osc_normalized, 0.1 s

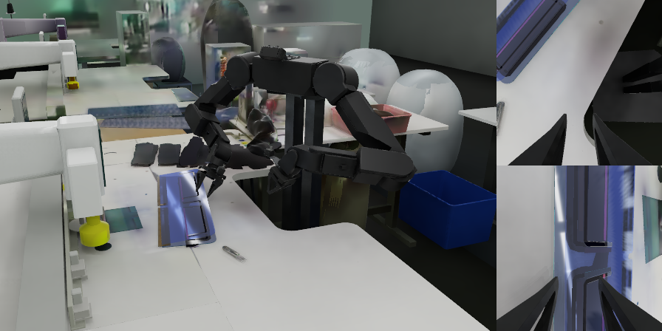R 357 -212 41, 63 1 -78, 66 -53 54, 47. L 340 112 133, 9 -53 -84, -99 1 -11, 30. Base. Camera 1589 1070 794, -71 -61 -34, -65 76 0

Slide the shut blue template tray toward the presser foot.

[0.050, -0.017, 0.000, 0.007, 0.000, 0.015, 0.05, 0.000, 0.000, 0.000, 0.000, 0.000, 0.000, 0.39, 0.000, 0.000, 0.000]
